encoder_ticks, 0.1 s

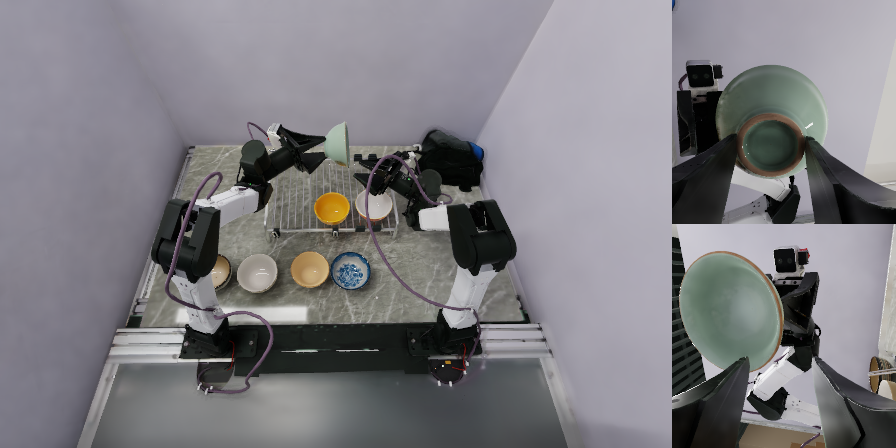R joints 10 112 53 73 -45 107, 422 -88 238, 55 82 17, 0 21 -98, 53. L joints -18 110 70 49 37 -101, 454 27 292, 56 -82 13, 1 17 99, 55. Camera -123 9 855, 51 -2 -86, -2 -100 2
2157,3317,2648,2874,1532,3268,53,1841,3301,2845,2607,2473,893,55

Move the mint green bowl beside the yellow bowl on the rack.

2176,3327,2670,2863,1564,3269,48,1841,3297,2843,2605,2463,898,40
